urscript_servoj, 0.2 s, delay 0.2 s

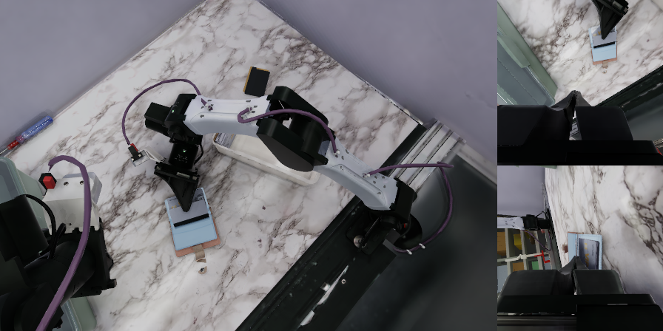R joints 23 148 118 -60 -65 -18, 357 8 31, -36 84 -40, 42 -24 -88, 0. L joints -25 98 108 -76 6 14, 320 152 243, 32 -26 -91, -64 -77 -1, 0. Camera 149 3 752, 21 -22 -95, -72 -69 0
servoj([0.3983, 2.5823, 2.0517, -1.0494, -1.1429, -0.3088]) # right
rq_move(254) # right
servoj([-0.4319, 1.7032, 1.8888, -1.3226, 0.1125, 0.2421]) # left
rq_move(255) # left

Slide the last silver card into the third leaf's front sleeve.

servoj([0.4083, 2.5618, 2.0579, -1.0630, -1.1483, -0.2996]) # right
rq_move(255) # right
rq_move(254) # left
